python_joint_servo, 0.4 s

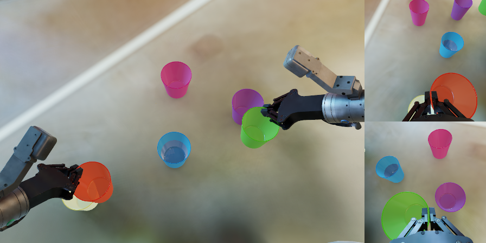R joints -1 38 0 -108 4 48 61, 410 -186 185, 38 61 -69, 78 -62 -12, 4. L joints 26 71 -7 -122 -54 38 -25, 357 220 194, 42 -57 -71, -72 -69 12, 4. Camera 137 53 905, 37 -8 -93, -20 -98 0
right.servo_j([-0.015, 0.661, -0.006, -1.894, 0.073, 0.845, 1.070])
right.gripper.move(0.004)
left.servo_j([0.446, 1.240, -0.115, -2.125, -0.951, 0.655, -0.433])
left.gripper.move(0.004)

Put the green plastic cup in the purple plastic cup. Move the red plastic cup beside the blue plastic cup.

right.servo_j([0.157, 0.687, -0.091, -1.773, 0.095, 0.870, 1.073])
right.gripper.move(0.000)
left.servo_j([-0.063, 1.072, 0.343, -1.981, -0.834, 0.757, -0.421])
left.gripper.move(0.000)
